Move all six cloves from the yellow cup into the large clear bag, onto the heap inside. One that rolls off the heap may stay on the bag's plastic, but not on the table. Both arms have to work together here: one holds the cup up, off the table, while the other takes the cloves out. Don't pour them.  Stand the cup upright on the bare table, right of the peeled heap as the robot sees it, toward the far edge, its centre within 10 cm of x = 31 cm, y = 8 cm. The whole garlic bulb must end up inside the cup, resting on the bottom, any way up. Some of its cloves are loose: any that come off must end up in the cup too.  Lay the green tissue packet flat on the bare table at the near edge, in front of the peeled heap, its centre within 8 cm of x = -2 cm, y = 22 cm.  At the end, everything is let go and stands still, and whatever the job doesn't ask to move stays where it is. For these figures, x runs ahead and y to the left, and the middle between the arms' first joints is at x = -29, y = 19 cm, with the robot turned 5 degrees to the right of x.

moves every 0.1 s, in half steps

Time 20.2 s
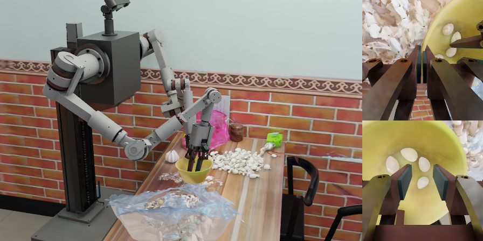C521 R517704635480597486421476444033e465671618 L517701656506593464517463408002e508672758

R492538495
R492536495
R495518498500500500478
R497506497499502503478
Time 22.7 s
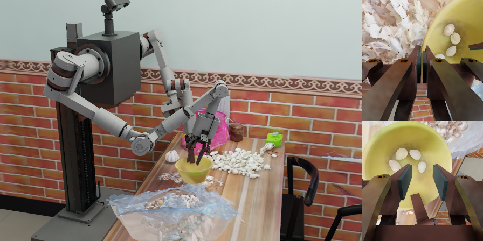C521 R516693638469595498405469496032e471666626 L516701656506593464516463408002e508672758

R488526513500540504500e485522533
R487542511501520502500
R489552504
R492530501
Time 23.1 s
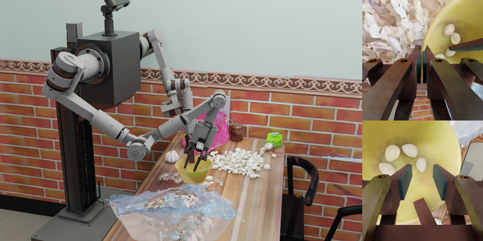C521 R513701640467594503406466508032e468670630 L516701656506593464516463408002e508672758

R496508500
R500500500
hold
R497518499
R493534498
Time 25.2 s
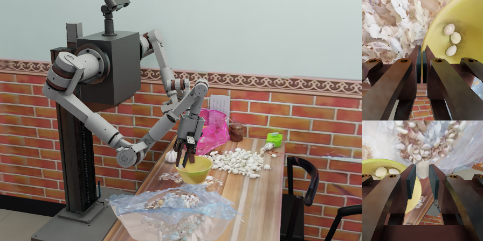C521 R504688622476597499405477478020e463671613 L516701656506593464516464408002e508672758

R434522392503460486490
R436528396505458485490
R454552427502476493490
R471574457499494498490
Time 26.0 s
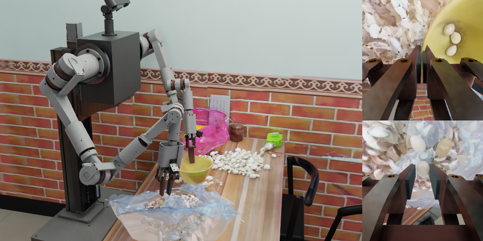C521 R490707600486599497414486451027e436683595 L516701656506593464516464408002e508672758

R500500500500500500511
hold
hold
hold
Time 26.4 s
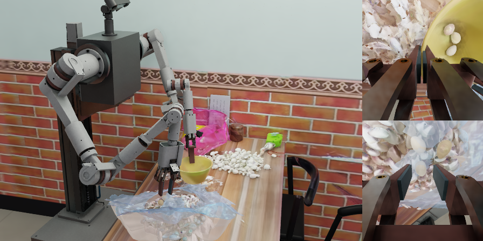C521 R490707600486599497414487451033e436683595 L516701656506593464516464408002e508672758

hold
hold
R500470500
R500442500
R527428526497494499500
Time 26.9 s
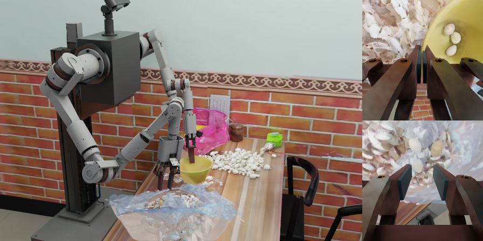C521 R491699601486599496414486451033e442680595 L516701656506593464516464408002e508672758

R547422553496488501500
R566448580495480504500
R580478596493478505500
R582492602491478505500
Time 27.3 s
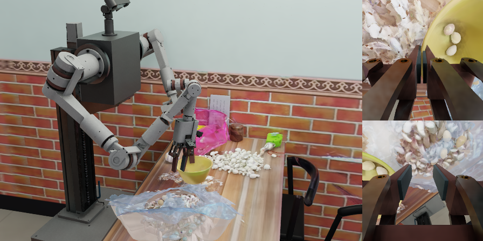C521 R505690618483598490422480441033e459671605 L516701656506593464516464408002e508672758

R581498602491476505500
R563524583493480505500
R548550565495484504500
R521556533498492505500e494520541
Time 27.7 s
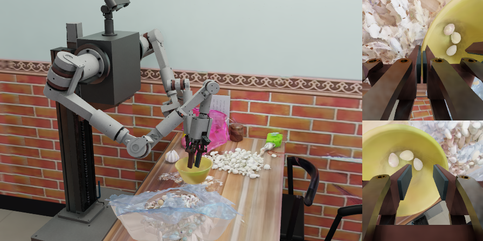C521 R518697633482597483431475432033e468668617 L516701656506593464516464408002e508672758

R498552507e479530523
R494530502
R496506501
hold
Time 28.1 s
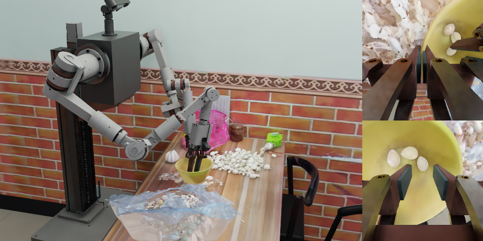C521 R517702634481597483431474432033e466671620 L516701656506593464516464408002e508672758

hold
R500500500501490504500
R501500502502482510500
R501498504501476515500
R502496506501472519500
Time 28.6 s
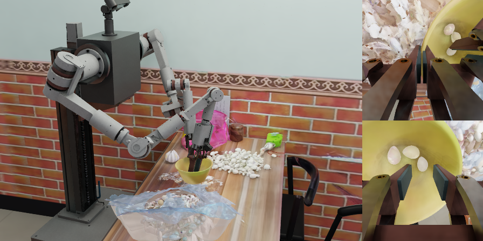C521 R517702634476595481445470422033e468669619 L516701656506593464516464408002e508672758

R503496503499478515500
R503498503502484510500
R501500502501492504500e503500514
Re499504513
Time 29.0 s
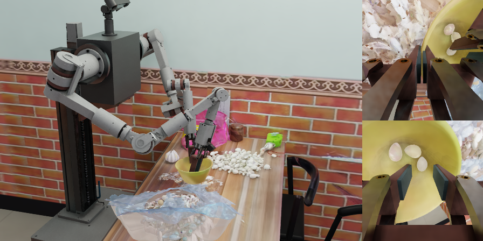C521 R518702635472594478455467417033e471666621 L516701656506593464516464408002e508672758

hold
hold
hold
R503474501
R504450500
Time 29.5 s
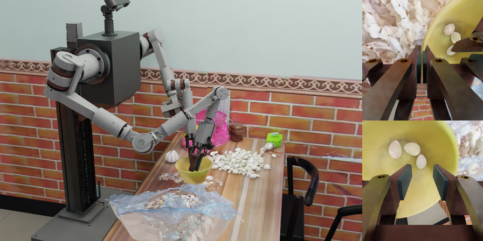C521 R518698635471593478455467417033e470666621 L516701656506593464516464408002e508672758

R504458494522506483484
R498472490541514468484
R494488485543518467480
R492502484541516468489e434562488
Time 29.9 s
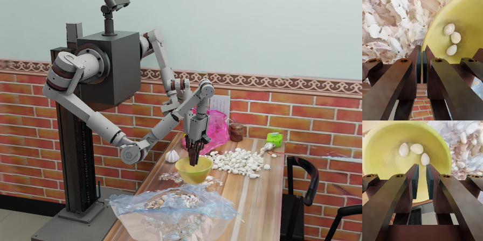C521 R517693634492599507444501417007e464672616 L516701656506593464516464408002e508672758

R491540488523510483495e439556501
R492576495506504498500
R495564498501500502505
R496548500501500502505
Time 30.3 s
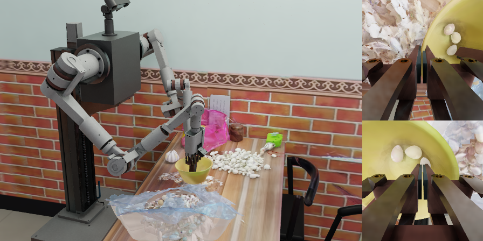C521 R517704633497599514442510419002e454680616 L516701656506593464516464408002e508672758

R490524512500500500505
R482506526498500501505
R484494527
R488486524
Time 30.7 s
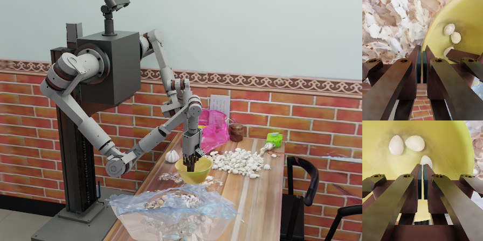C521 R514705636497599513442509419002e453682618 L516701656506593464516464408002e508672758

R498482511498494507507
R507482502497490514507
R509486497490484525521
R509492497485478533518
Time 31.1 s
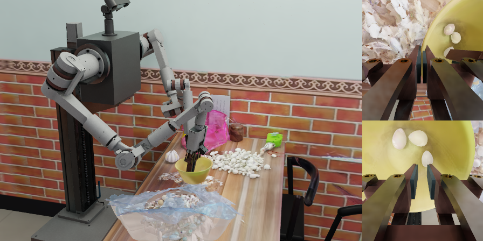C521 R514703637481598507449496414019e460676619 L516701656506593464516464408002e508672758

R510496498487482528519
R510494498491488521510
R504498500495494510506
hold
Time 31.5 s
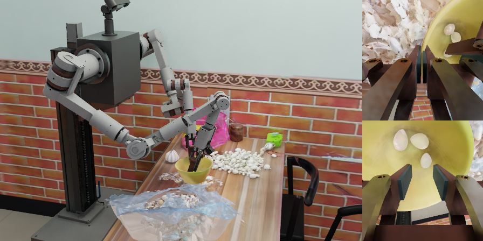C521 R516702637469595499457485411033e468669620 L516701656506593464516464408002e508672758

hold
hold
R497516492
R495530487
R490534491
